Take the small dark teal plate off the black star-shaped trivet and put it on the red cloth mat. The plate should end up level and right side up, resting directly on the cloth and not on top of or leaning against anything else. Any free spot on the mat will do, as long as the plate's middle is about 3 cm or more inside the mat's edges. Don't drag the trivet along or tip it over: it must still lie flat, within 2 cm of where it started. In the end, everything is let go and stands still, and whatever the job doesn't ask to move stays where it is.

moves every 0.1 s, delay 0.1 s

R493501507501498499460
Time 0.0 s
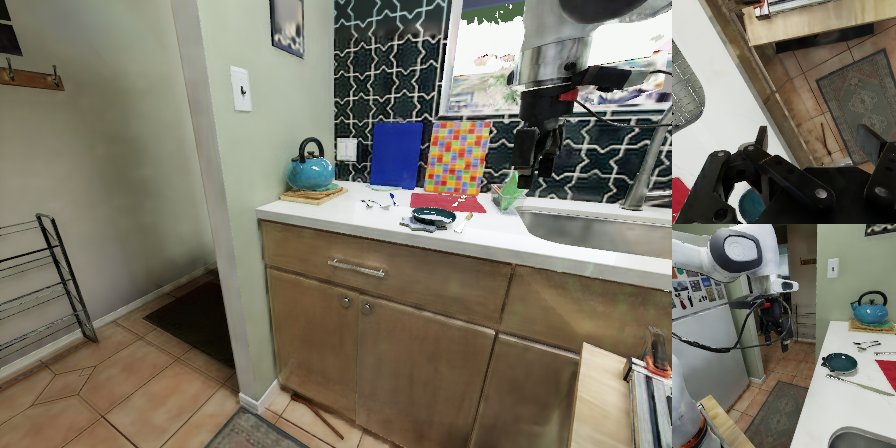C520 R593526369514599503420513442088e641450262

R486501514502497498460
R475503525504494497460
R467503535506492495460
R460504545507490494461
R455505552508489493472
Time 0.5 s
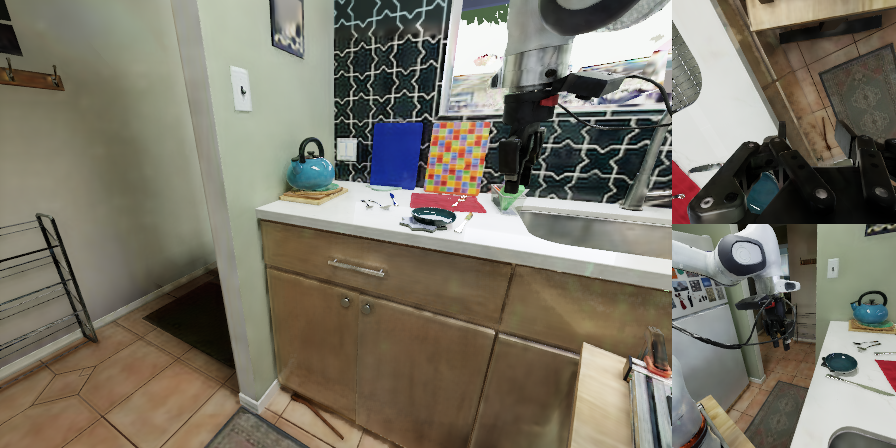C520 R585527376515598510424518437043e637447268

R452507556508489492482
R451508559508489492492
R453511558508489492500
R455512557508490492500
R461514553508491493500
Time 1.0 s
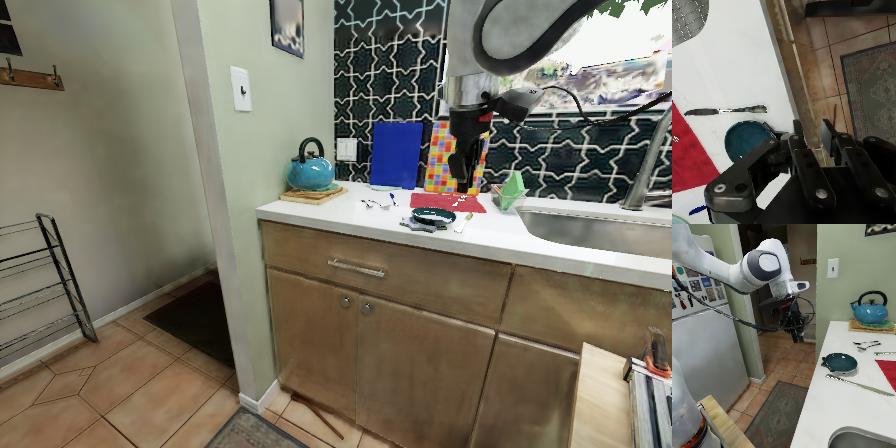C520 R569532394520595523437531429025e625443283

R465515549507492494500
R473516542506493495500
R479516537506494495500
R487515529505496496500
R492514522504497497500
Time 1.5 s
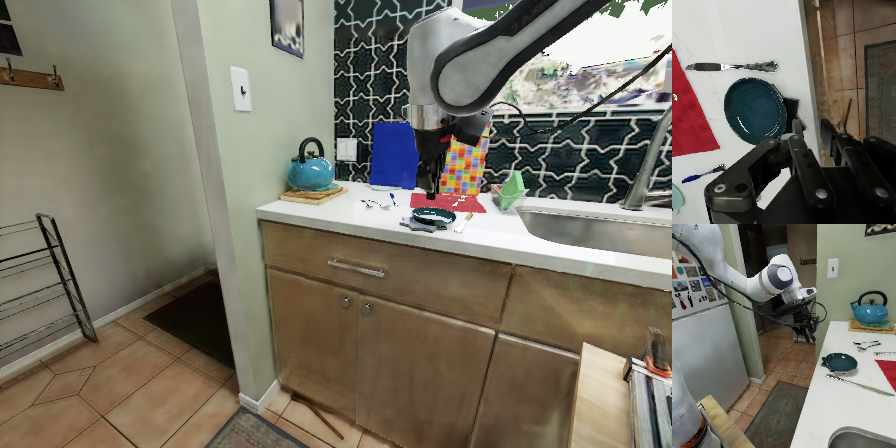C520 R560539407524592531446539425025e615442296

R495507515503498498500
R497501511503499499500
R499497509
R499495508
R500495507
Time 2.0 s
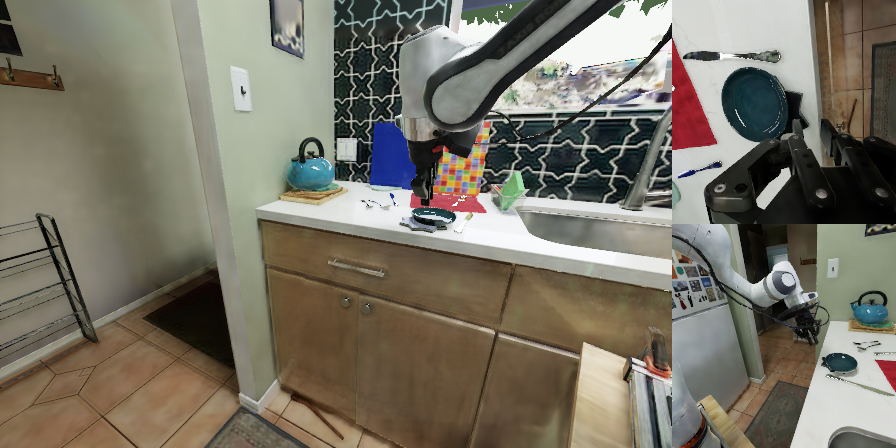C520 R559542410524591533448541425025e613442299

R500495507
R500497506
R500498504
R500500503
hold
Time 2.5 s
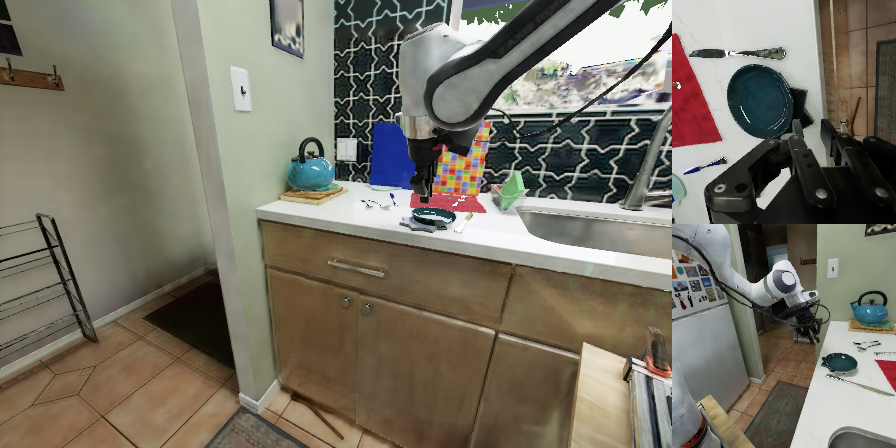C520 R559541411524591535448542426025e613442299

hold
hold
hold
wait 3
R504509506
R508519513
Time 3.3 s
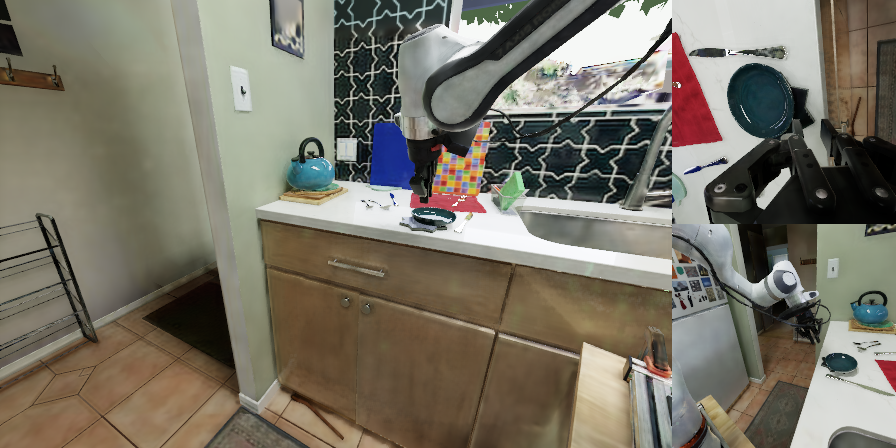C520 R559541412524591535448542426025e612443300

R511530518
R512535519
R510529514
R509526510
R507521508
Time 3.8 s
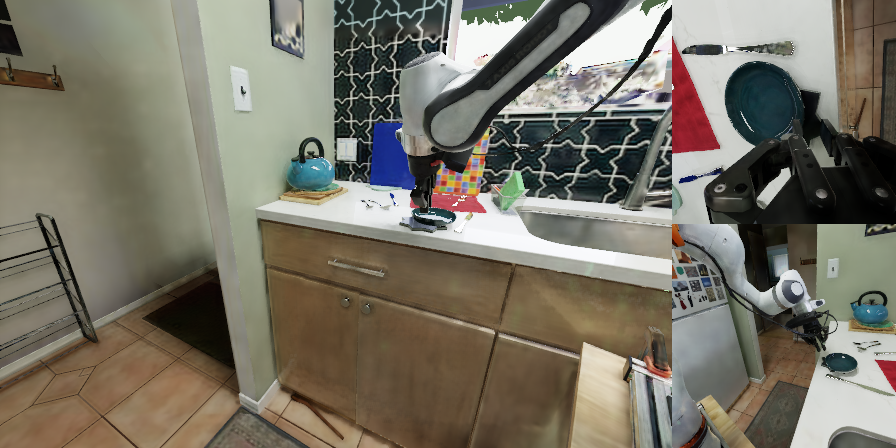C520 R562552418525591535448542426025e609444306

R507518506
R507517505
R506515504
R506513502
R506511502
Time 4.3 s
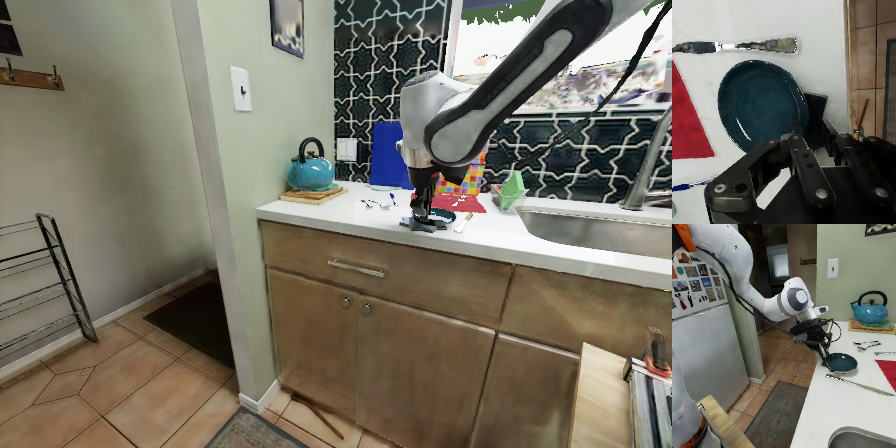C520 R563557421525591535448542426025e607445310

R505507500
R505507500
R505508500
R505508501
R505507500
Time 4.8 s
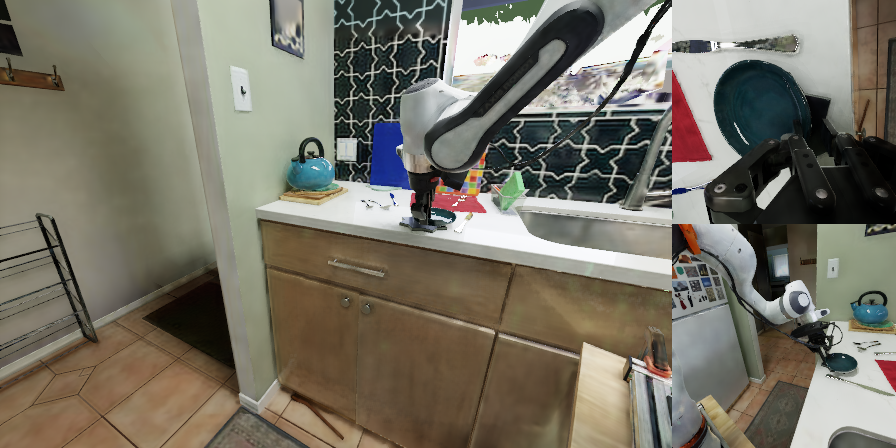C520 R564560422525591535448542426025e606445312

R505505499
R504502498
R504501498
R503501498
R503501498
R503501497
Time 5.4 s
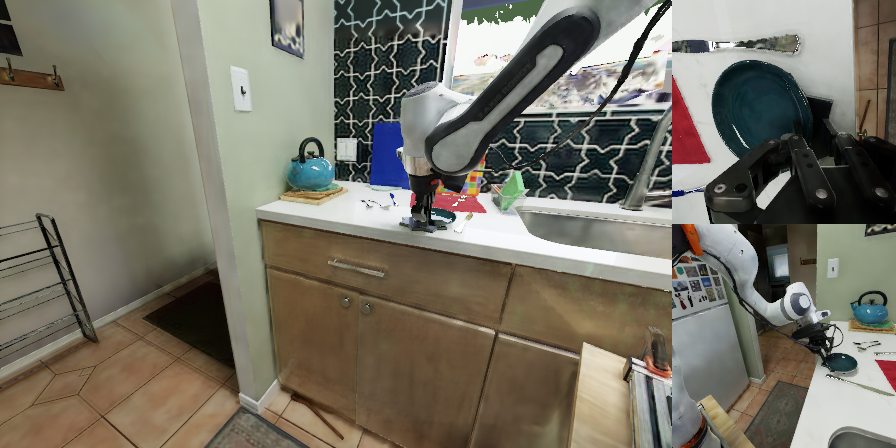C520 R564561423525591535448542426025e606446313

R502500497
R501499497
R500498497
R499498497
R499498497
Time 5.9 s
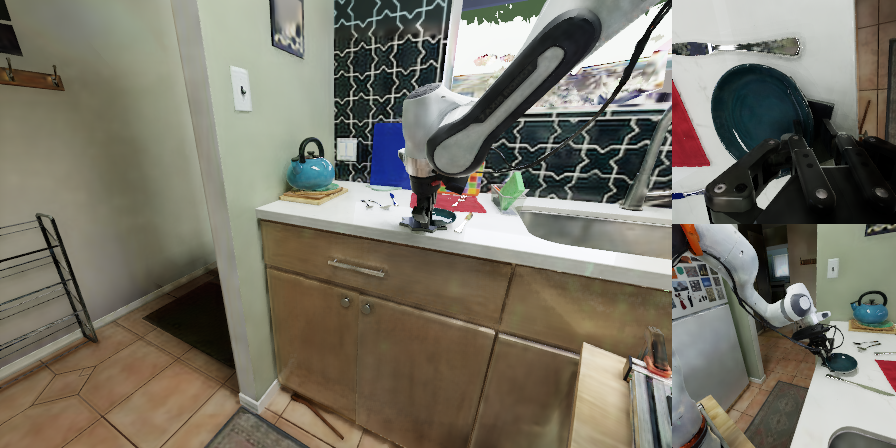C520 R565562422525591534448542426025e606446313

R500498498
R501498499
R501499499
hold
hold
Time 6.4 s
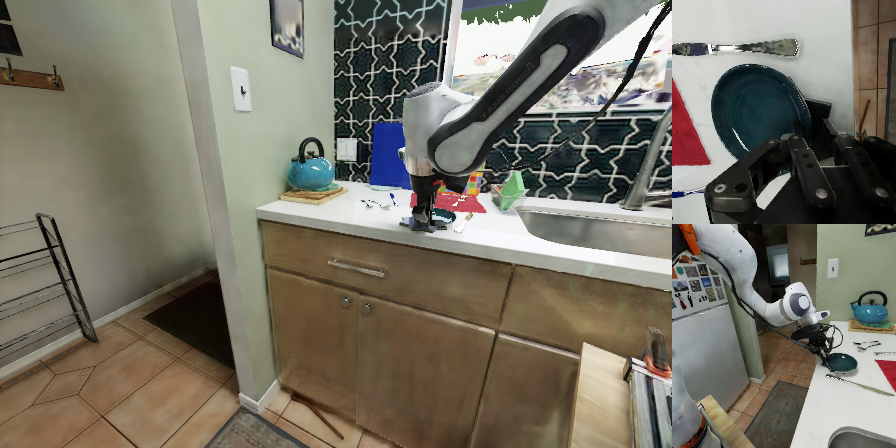C520 R565561422524591535448542426025e606445312

hold
hold
R500500501500500500475
R500500501500500500475
R500500501500500500479
R500501500500500500489
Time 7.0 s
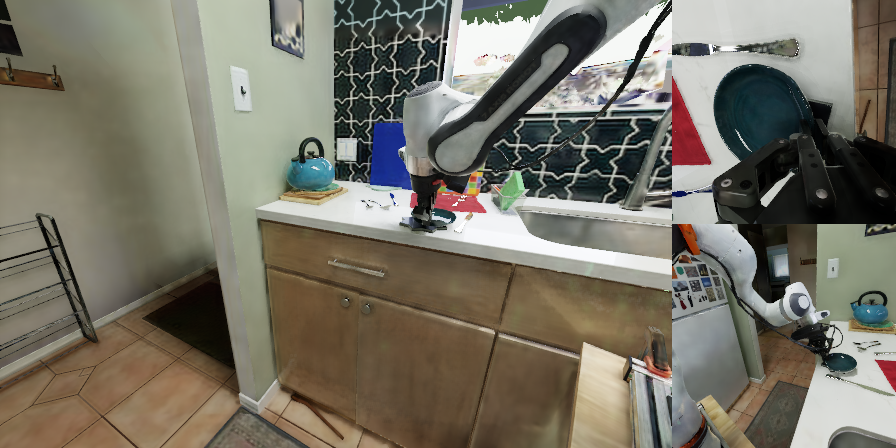C520 R565560422524590535448543426009e606445312

R500503499499500500492
R500503499499500500492
R500503499499500500492
R500503499
R500503499
R500503499
R500503499
R500503499
R500503499
R500503499
R500503499
R501497502
R502491505
R506486515
R509480525
R515477540501500499492
R518476551
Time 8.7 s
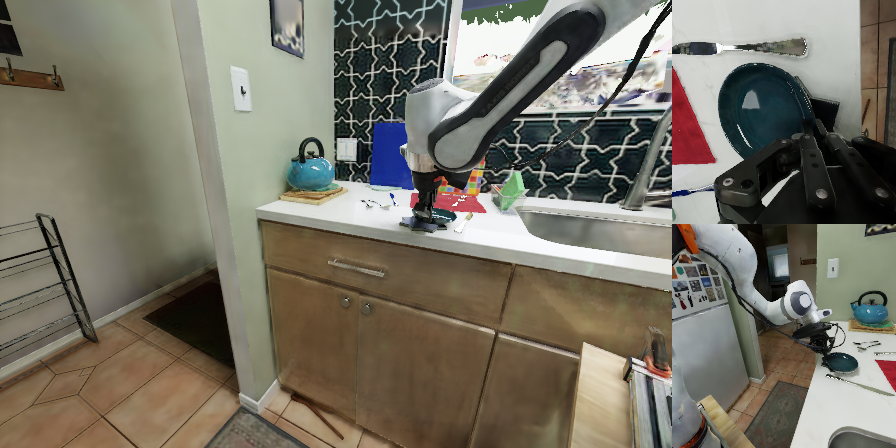C520 R566559424524591535448542426008e607446313

R521478562
R521479569502500498493
R521481574502500497493
R521483576503500497493
R520485576503500498493
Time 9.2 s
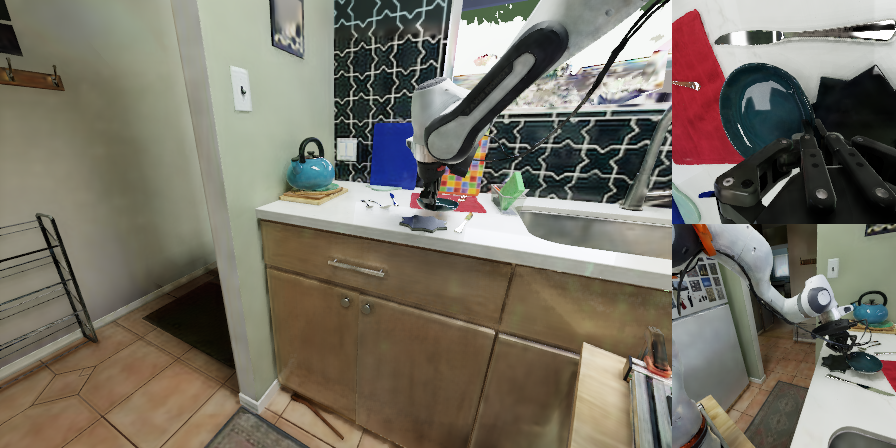C520 R576555446525590536448544427008e604450323

R520486577502499498493
R520488577502499498493
R521489578503499498493
R520491575503500498493
R519492572503500498493
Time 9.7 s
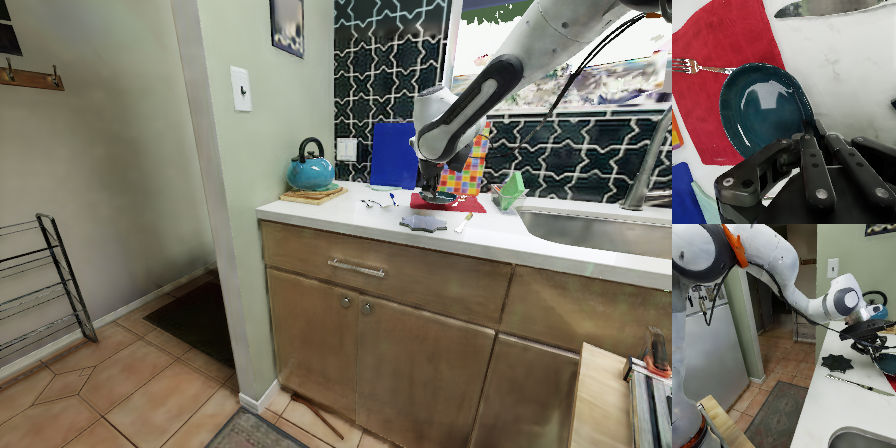C520 R585556469526589538449546428008e601459337

R516493566
R514494561
R512495553
R510496546
R506497537
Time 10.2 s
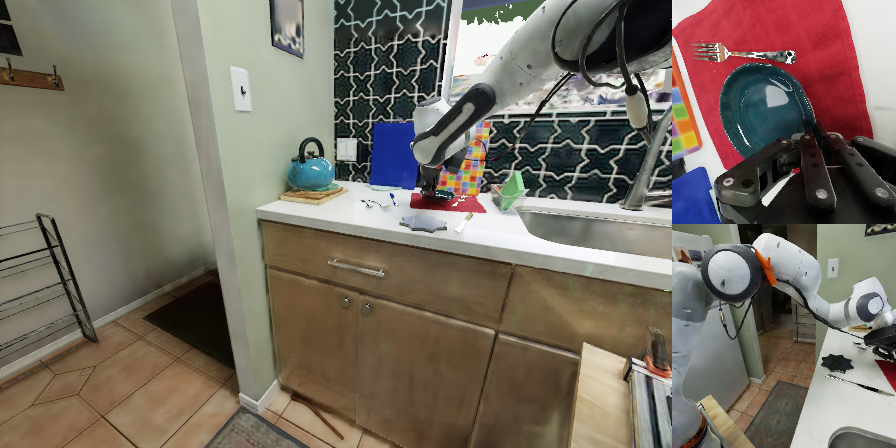C520 R591560487528588538449547428008e600469349

R504497529
R501493521
R500488515
R500485512
R500485510
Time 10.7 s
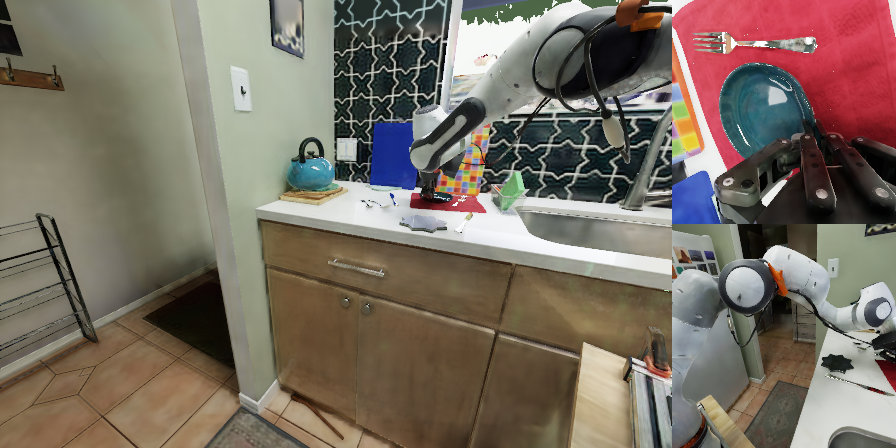C520 R592563492528588539449548428008e600475354

R500485509
R500485509
R500487508
R500491505
R500496503
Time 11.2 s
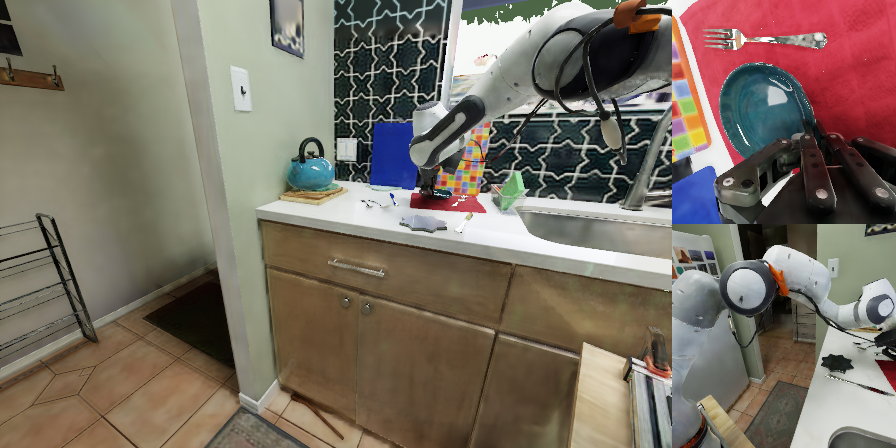C520 R592559494528588539449548428008e600476355

hold
hold
hold
hold
hold
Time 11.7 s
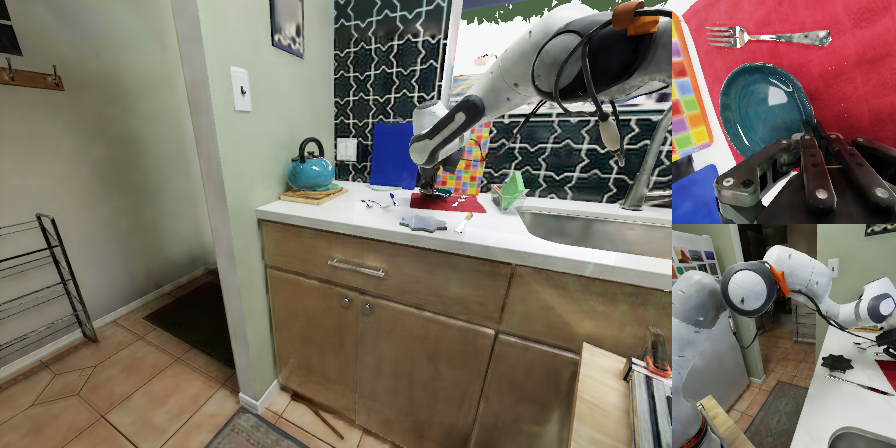C520 R592559494528588539450548428008e600476355

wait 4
R500502499
R500505499
R500507499
R500510499
R500512499
R500510499
R500509500
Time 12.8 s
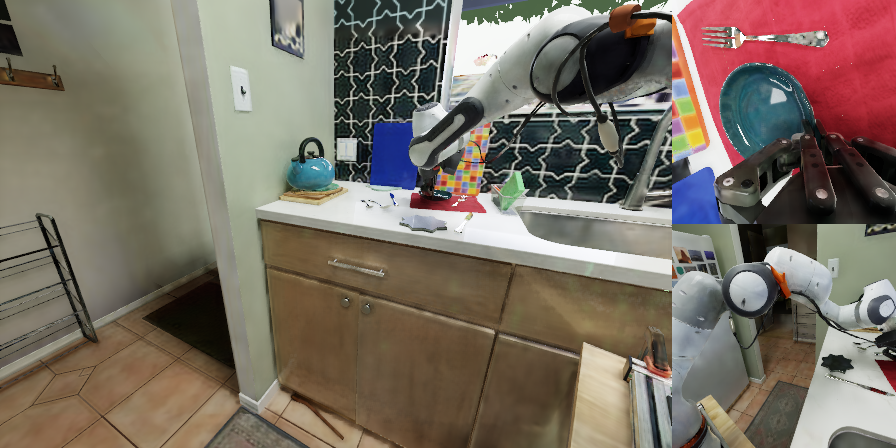C520 R592562494528588538450547428008e600477355

R499508501
R499506501
R499505501
R499505501
R499505501
R499505501
R499505501
R499505501
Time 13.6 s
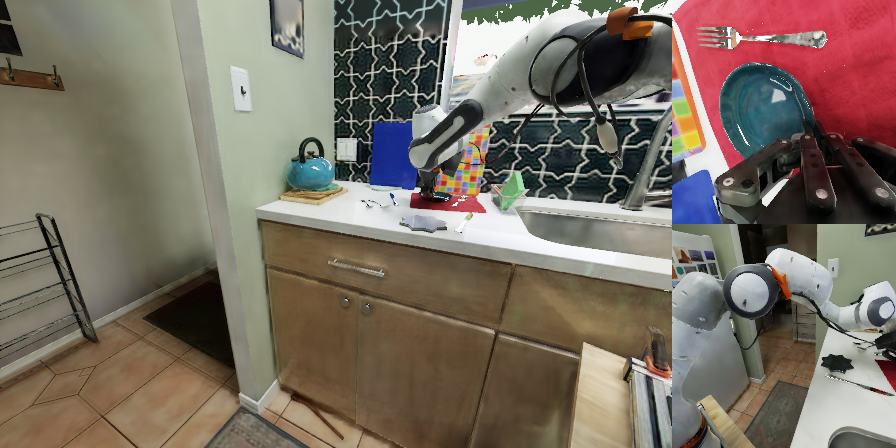C520 R592562494528588538450547428008e600477356

R500505500
R500504500
R500504499501500499523
R500504499500500499523
R501504499500500499521
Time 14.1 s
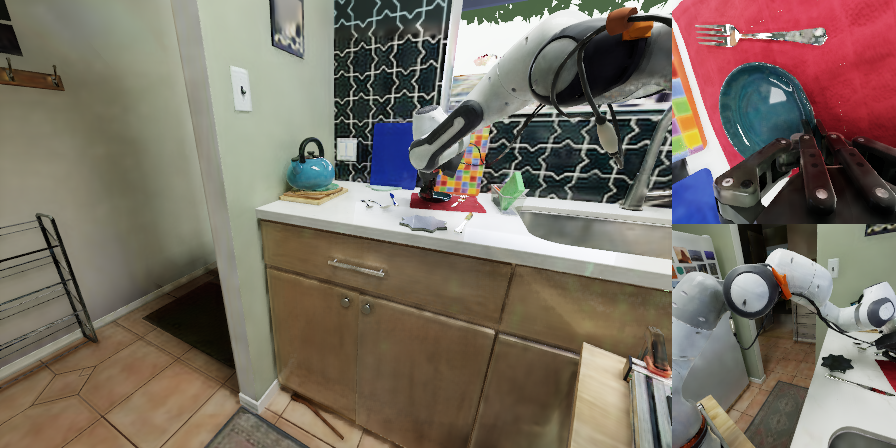C520 R592563494527588539449548428014e600477356

R501501499500500499511
R500501497
R499501497
R500501497
R500501497
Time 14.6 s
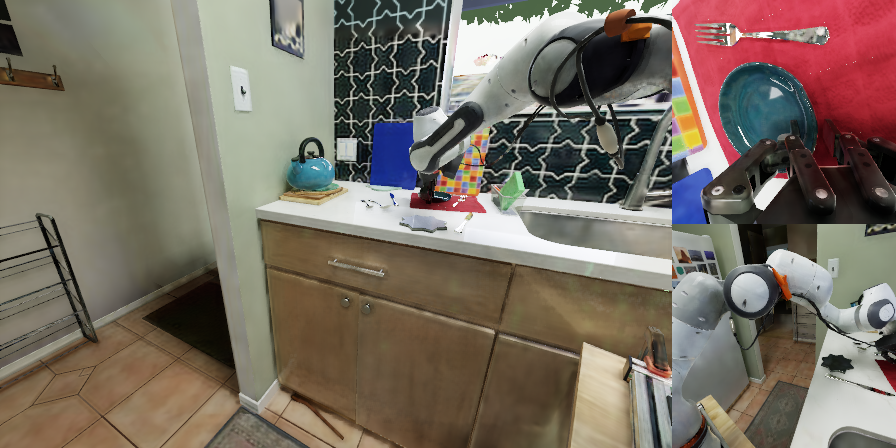C520 R592563495527587540450549428031e600477356

R500501497
R500501497
R500501497
R500501497
R500501497
R500501497
R498494494
R496487491
R493475486
R491463484
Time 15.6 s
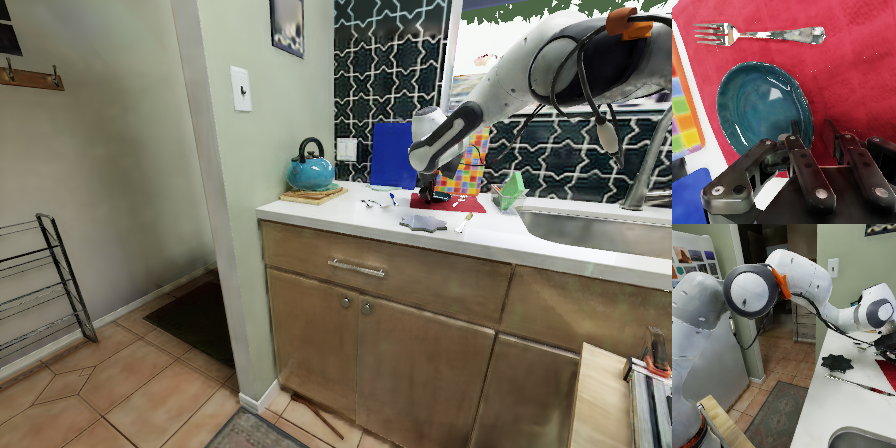C520 R591563493528588539450548428030e600476354

R491447482
R492436480
R494436480
R496440481
R500458486
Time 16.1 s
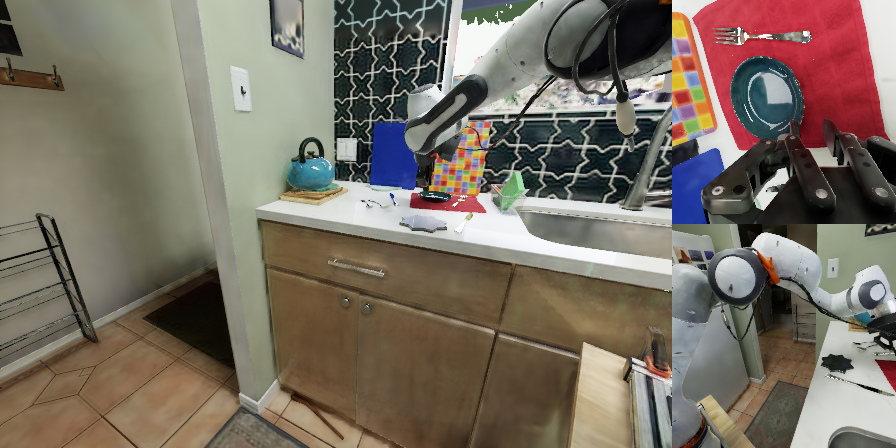C520 R585545487528588539449548428030e599469349

R502475492
R504487497
R504493500
R504492501
R504490502
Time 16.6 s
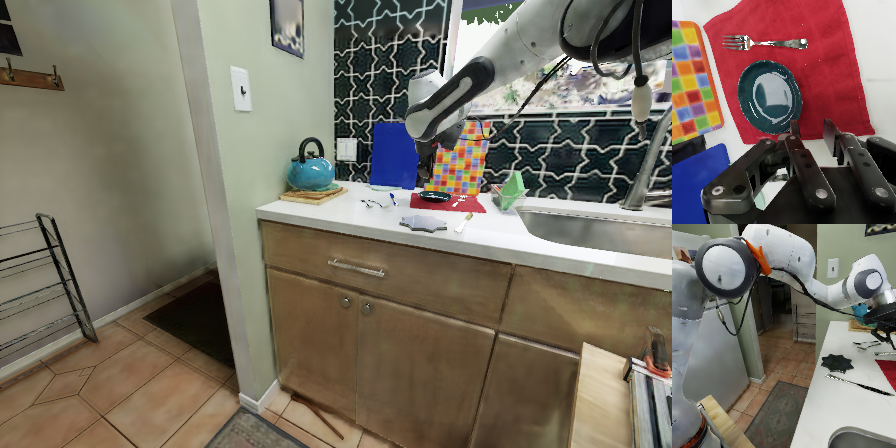C520 R585541484528588538449548428030e600465345

R503490502
R504492502
R503495502
R502498501
hold
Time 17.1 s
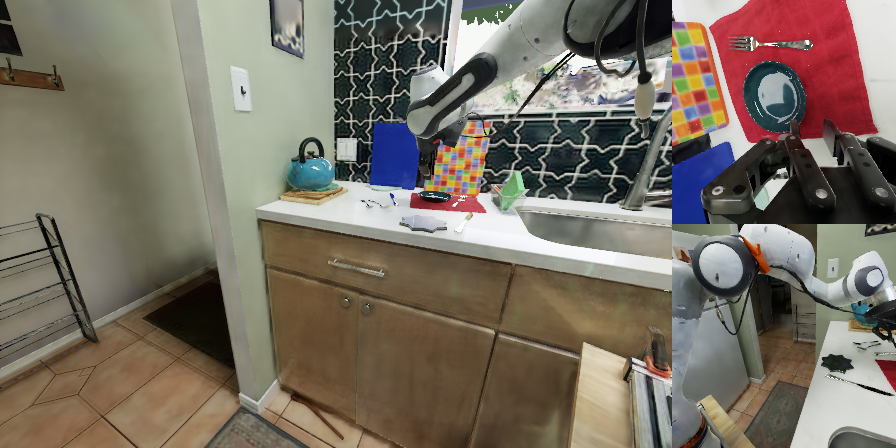C520 R586539485528588539449548429030e600465345

hold
R498501500
hold
hold
hold
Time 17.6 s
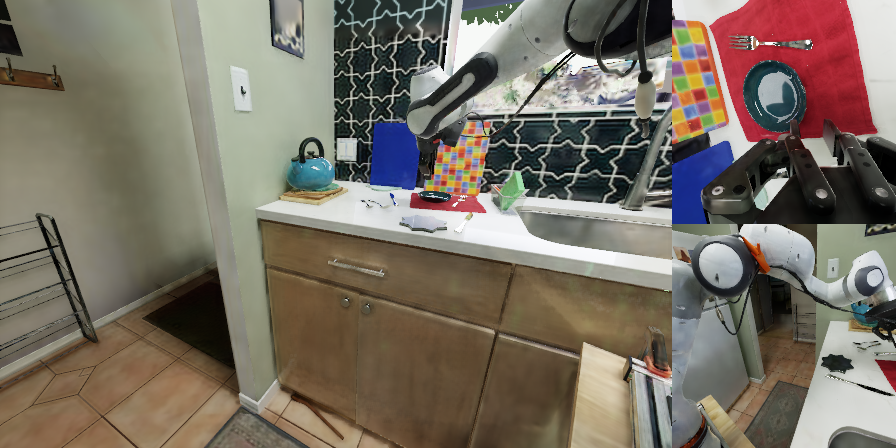C520 R586539485528588540450548428030e600465345

hold
hold
hold
hold
hold
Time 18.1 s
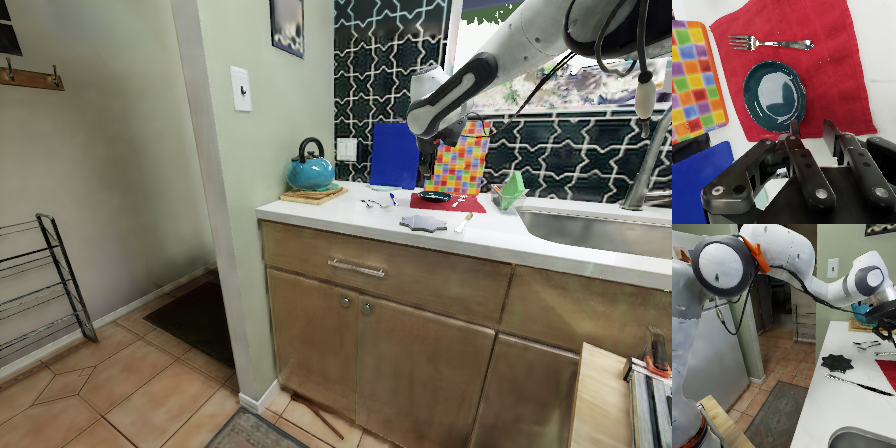C520 R586539485528588539450548428030e600465345

hold
hold
hold
hold
hold
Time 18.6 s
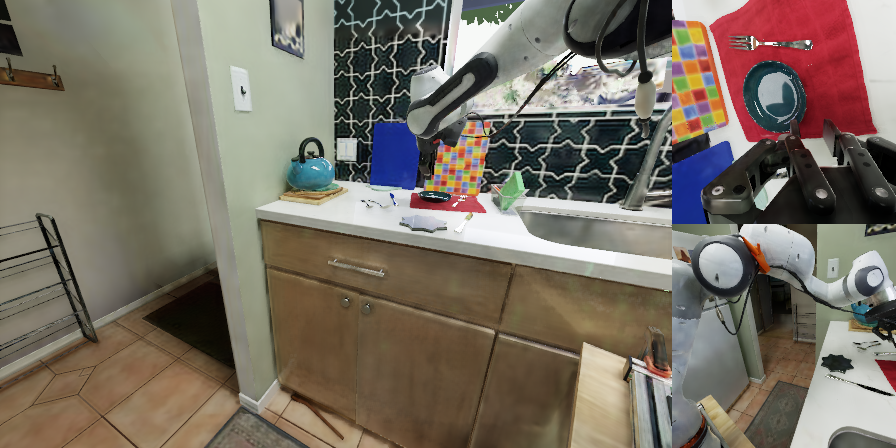C520 R586539485528588539450548428030e600465345

done
